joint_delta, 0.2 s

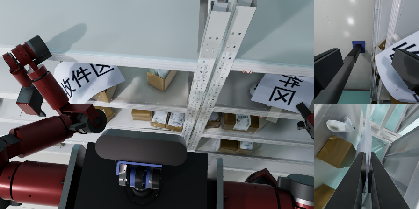R joints 118 -87 135 114 55 -93 20, 391 -534 167, 89 42 -18, -3 44 90, 2. L joints -136 -124 73 -115 65 142 -44, 318 428 152, -3 -1 -100, 100 -1 -3, 78. Camera -93 -42 1127, 42 4 -91, 10 -100 0

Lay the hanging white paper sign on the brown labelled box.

R482458489512468556519498 L500500500500500500500499
